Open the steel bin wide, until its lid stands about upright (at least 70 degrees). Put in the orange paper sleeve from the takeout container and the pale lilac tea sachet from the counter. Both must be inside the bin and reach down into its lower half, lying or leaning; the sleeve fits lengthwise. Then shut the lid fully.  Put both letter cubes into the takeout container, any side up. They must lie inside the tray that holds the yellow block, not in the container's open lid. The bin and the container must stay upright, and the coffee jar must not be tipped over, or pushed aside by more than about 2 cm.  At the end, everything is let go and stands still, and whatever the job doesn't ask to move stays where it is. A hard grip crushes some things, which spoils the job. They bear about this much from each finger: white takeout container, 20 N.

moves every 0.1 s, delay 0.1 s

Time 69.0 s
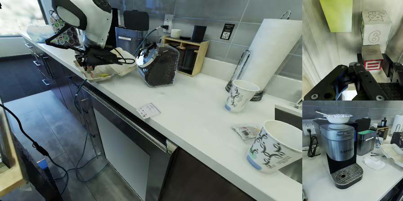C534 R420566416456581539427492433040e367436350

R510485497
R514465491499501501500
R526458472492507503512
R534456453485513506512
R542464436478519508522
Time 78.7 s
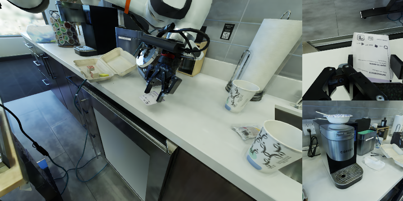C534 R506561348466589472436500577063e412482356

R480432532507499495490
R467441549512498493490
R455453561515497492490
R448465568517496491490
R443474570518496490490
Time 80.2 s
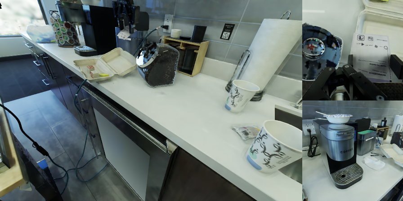C534 R473518421501599517422490562063e368436352

R487489583517498490490
R490490583516499490490
R494491584515499490490
R499494586515499490490
R504495588514499490490
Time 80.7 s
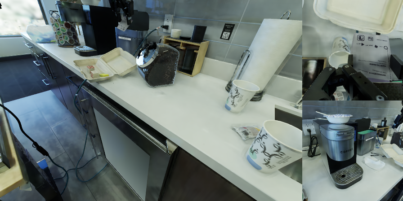C534 R466511452512593535417490555063e365437355

R509495590514499490490
R511495592513499490490
R512495593514499490490
R512494594514499489490
R512494595514499489490
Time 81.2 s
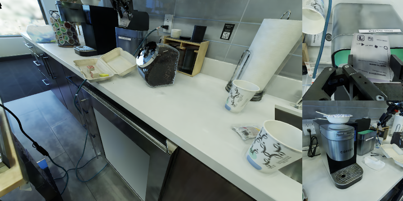C534 R463507484521584550414492550063e367442366

R512498569510500492490
R513501544507501495490
R514503522505502498490
R514501510504502499490
R512500506503502499490
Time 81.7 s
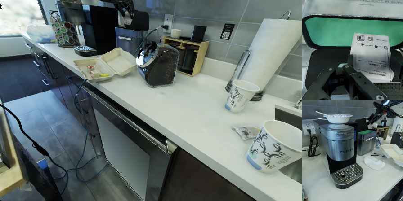C534 R463506503526578557412494548063e369450377

R510501505503502499490
R508503504
R505505503
R503504502
hold
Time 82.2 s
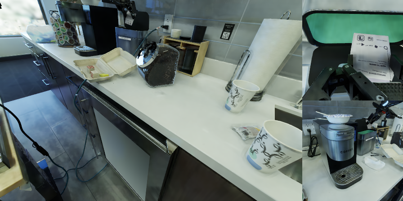C534 R466506504527576558413493549063e370452378

hold
R499498499
R498498499
R498499499
R498500499
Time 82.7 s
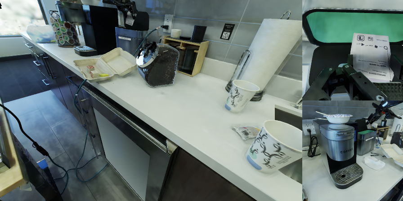C534 R467506504528576559413494549063e371453378

R498500499
R498500498
R499500498
R499500498
R499516503496500503490
R500533507492500505490
R501548512489500507490
R505556517487501508490
R509558519486502507490
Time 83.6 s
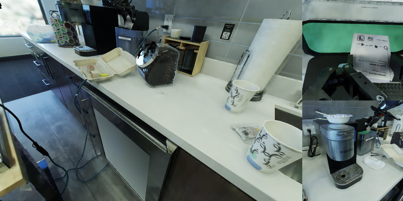C534 R465512505524580556412493548063e371454380

R512557519486502506490
R514548516487502505490
R515540513489503504490
R514525508492503502490
R513513504495503500490
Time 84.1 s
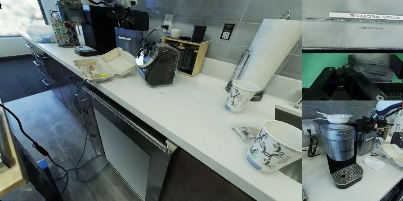C534 R464532511515589543412492548063e378472390

R511505501496503500516
R509501498497503500516
R508501496497503500516
R508502495497504500510
R505486488499505496500
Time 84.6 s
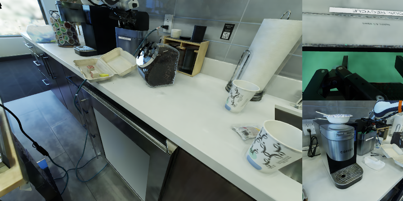C534 R466534513515590541413493548078e381478392

R501468483502507491500
R495451479506500484500
R486441473508494480500
R480443470506483476500
R477450468503475473500
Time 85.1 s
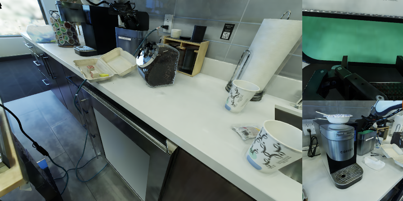C534 R471520513532583546413506549079e376470390

R481462472496467470495
R484470479491462467495
R488475488486459464492
R492477495484458461500
R496476500482458460500
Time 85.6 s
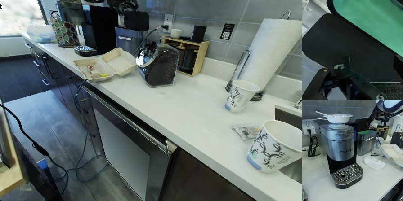C534 R469505510541571557411544510072e371455381

R498476503481459459500
R499474505481460458500
R500471507481460457500
R498478505487471469500
R496485502493482481500
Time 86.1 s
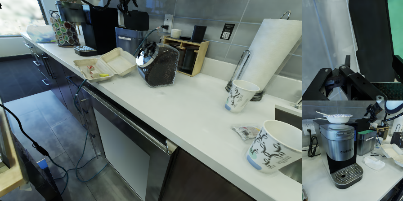C534 R471497512546564562450576459070e374455379

R494492500497490490500
R492496500499494494500
R492497500500496496500
R492497500501497497500
R493499499
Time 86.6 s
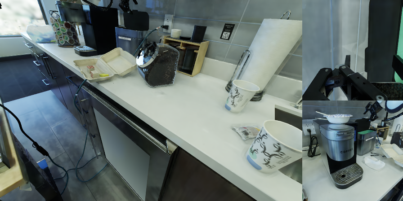C534 R472494513547562563463579451070e375455378

R494501497
R495502495
R497500494
R498499495
R499499497
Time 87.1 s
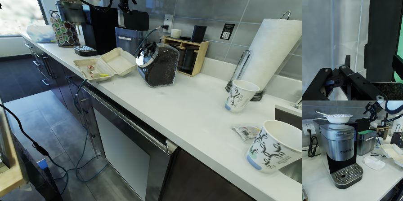C534 R470494513547560565466580451070e374454377

hold
hold
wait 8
R507506510
R513513519
R518519527
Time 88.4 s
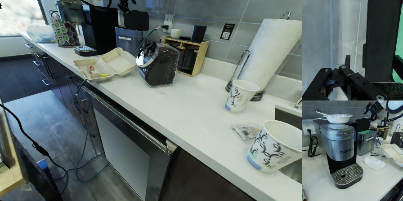C534 R470494512546560565466580450070e374454377

R522524533
R519528528
R515530521
R510521514
R506510510
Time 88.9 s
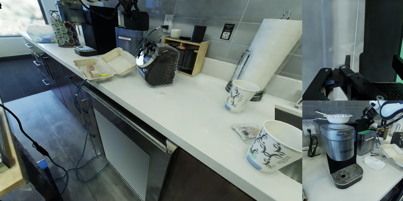C534 R475504519546561564465579450070e379463383

R498497499500500500486
R491491489500500501486
R485489480499500502474
R479490472498500502484
R474494465496500503472
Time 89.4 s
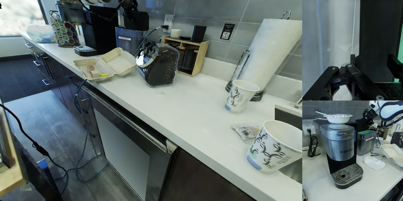C534 R474505518546562564465579449052e379462383

R470499460495500503480
R469510458494500504486
R469518458493500505495
R472527462493500505500
R475533465492500506500
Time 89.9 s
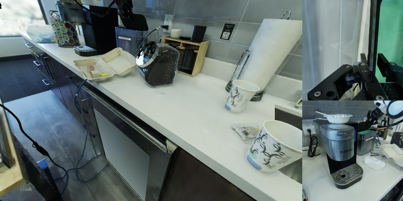C534 R467506507543567560461574445024e374452376

R479530469493500505500
R482525472495500503500
R482514472496500502500
R482504471
R478486465497501502527
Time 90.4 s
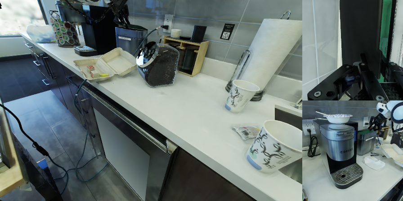C534 R461517499539574555458568440024e371447371

R475472460495501503527
R472457455493501505540
R469448450490501507540
R475460459492501506540
R482476470494501504534
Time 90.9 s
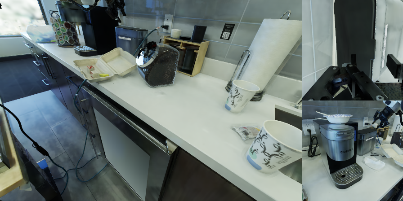C534 R454506489536578551455562436058e365440363

R489494481496500503525
R495505488497500502516
R498507492498500502507
R499505493
R499501495
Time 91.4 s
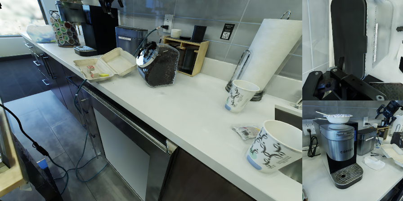C534 R451502484534581548454559434088e362436357

R498499497
R498497498
R498497499
R498497499
hold
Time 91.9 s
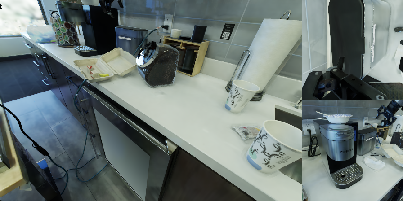C534 R451503483534581547453558433088e362436357

hold
hold
hold
hold
hold
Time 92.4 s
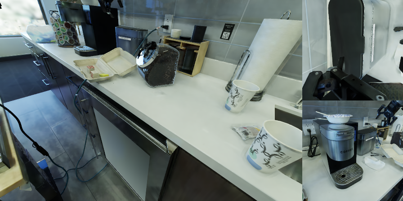C534 R451502482534581548453558434088e362436357

hold
hold
hold
hold
hold
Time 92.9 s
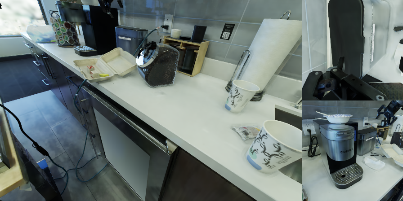C534 R451502483534581548453558434088e362436357

hold
hold
hold
hold
hold
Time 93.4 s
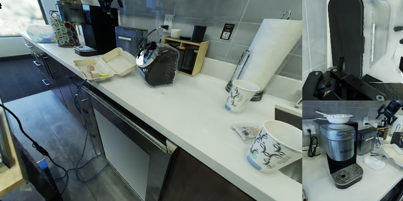C534 R451502483534581548453558434088e362436357

hold
hold
hold
hold
hold
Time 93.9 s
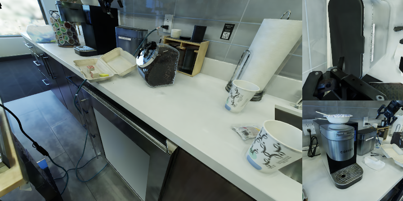C534 R451502483534581548453558434088e362436357

done
